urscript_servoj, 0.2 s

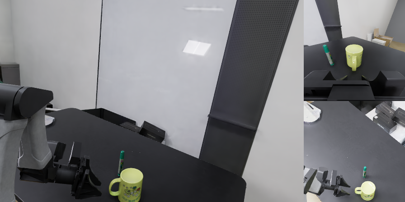R joints 29 107 24 43 69 38, 321 6 50, 69 -69 -23, -71 -71 1, 47. Camera -99 -365 559, 86 43 -28, 48 -87 14
servoj([0.5006, 1.8680, 0.4130, 0.7475, 1.2035, 0.6618])
rq_move(95)

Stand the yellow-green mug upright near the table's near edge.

servoj([0.5003, 1.8640, 0.4255, 0.7604, 1.2140, 0.6551])
